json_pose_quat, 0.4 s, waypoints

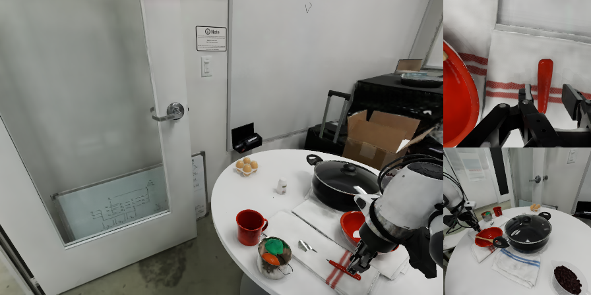R 432 195 42, 14 4 -99, -26 97 0, 35. Camera 333 715 603, 72 -52 -46, -58 -82 0
{"arm": {"position": [0.432, 0.195, 0.042], "rotation": [0.072, -0.128, 0.989, 0.011], "gripper": 0.035}}

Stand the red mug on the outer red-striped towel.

{"arm": {"position": [0.477, 0.226, 0.142], "rotation": [0.082, -0.122, 0.989, 0.001], "gripper": 0.034}}
